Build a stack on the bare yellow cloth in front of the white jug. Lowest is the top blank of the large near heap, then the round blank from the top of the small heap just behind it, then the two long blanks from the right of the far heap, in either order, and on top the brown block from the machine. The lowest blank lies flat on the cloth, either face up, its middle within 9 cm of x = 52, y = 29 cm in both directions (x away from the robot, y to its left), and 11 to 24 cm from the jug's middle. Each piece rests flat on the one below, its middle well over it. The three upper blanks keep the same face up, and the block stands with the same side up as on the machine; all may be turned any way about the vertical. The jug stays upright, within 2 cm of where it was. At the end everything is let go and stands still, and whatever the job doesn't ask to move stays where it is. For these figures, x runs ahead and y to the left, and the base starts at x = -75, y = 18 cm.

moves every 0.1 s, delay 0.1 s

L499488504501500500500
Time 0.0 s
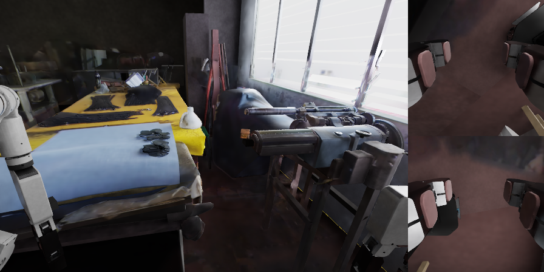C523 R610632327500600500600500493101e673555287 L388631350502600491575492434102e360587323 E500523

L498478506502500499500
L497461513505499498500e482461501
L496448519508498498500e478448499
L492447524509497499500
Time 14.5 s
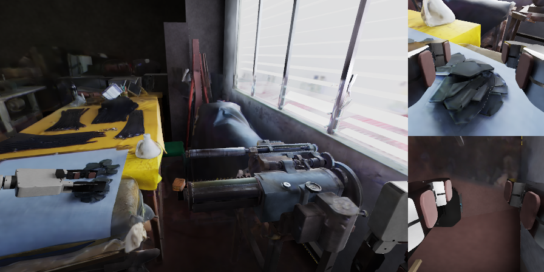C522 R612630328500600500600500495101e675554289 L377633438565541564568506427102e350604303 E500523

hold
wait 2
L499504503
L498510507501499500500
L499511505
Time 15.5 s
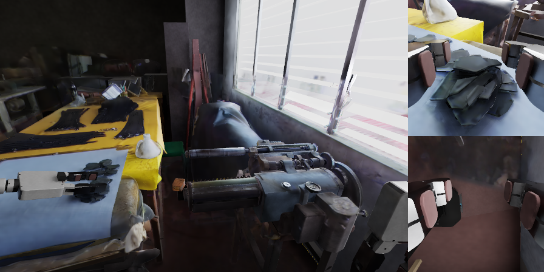C522 R612630328500600500600500495101e675554289 L375637441564540565569507428102e350603304 E500523

hold
hold
hold
L500500500500500501492
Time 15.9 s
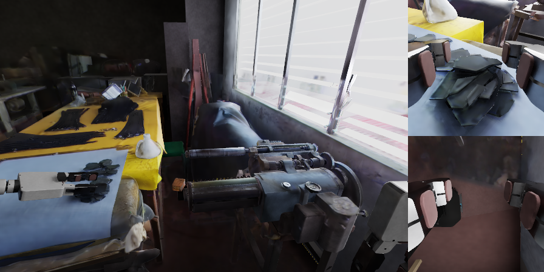C522 R612630328500600500600500495101e675554289 L375637441564540565569507428102e350603304 E500523

L500500501500500501492
hold
L499499501
L499500501500500500494
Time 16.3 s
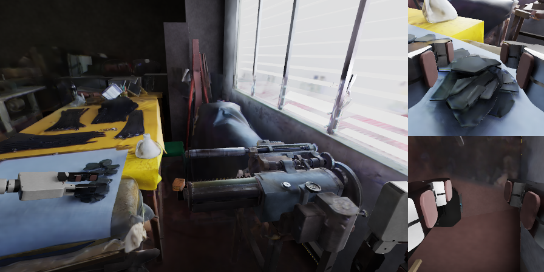C522 R612630328500600500600500495101e675554289 L375637441564540565569507428094e350603304 E500523

L500500501500500500493
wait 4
L500497501
L500495500
L500488500
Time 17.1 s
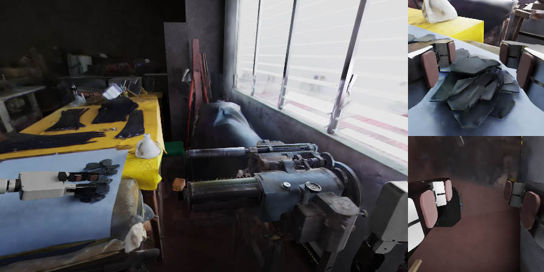C522 R612630328500600500600500495101e675554289 L375637441564541565569507428088e350603304 E500523

L500482500
L500483500
L499486500
L499492500
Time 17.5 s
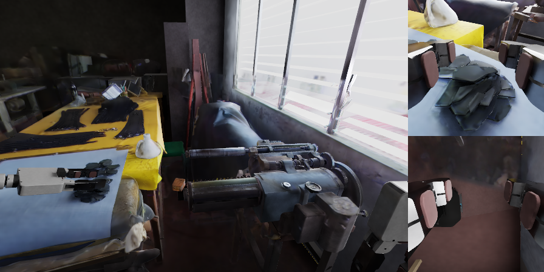C522 R612630328500600500600500495101e675554289 L375632441564541565569507428088e350602305 E500523

L500497501
hold
hold
hold
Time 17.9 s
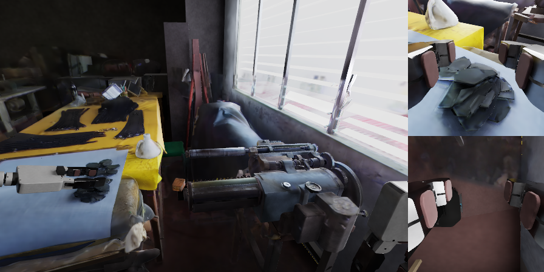C522 R612630328500600500600500495101e675554289 L375630442564541565569507428088e350602304 E500523

hold
L499504499500498500505
L498510498499496500505
L497515497499496500510
L497517497500497499508
L499514498
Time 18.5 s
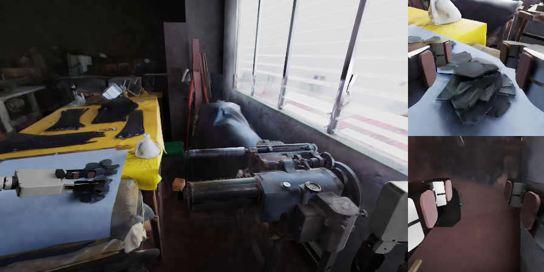C522 R612630328500600500600500495101e675554289 L374634441561541568572507431098e351608302 E500523

L500511499
L500507500
L501505500
L501503500
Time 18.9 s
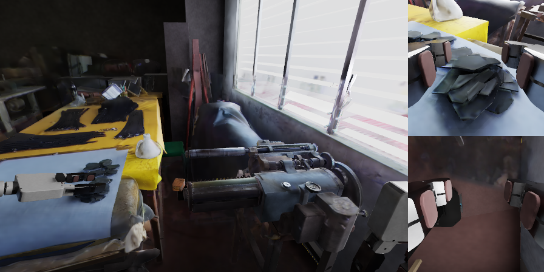C522 R612630328500600500600500495101e675554289 L373637441560540569573506432101e352610300 E500523

hold
hold
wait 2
L499501500
hold
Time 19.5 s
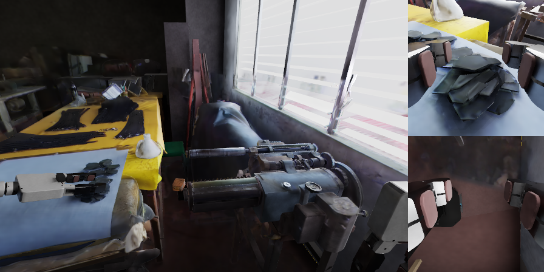C522 R612630328500600500600500495101e675554289 L373637441560540569574506433101e352610300 E500523

L500500500500500501492
L500500501500500501492
hold
L500501501
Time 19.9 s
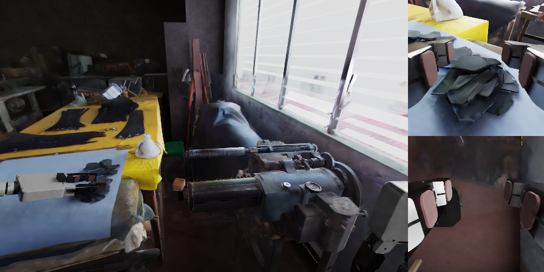C522 R612630328500600500600500495101e675554289 L374637441560540569574505432093e353610301 E500523

L500501501500500501492
L500501501500500501492
hold
hold
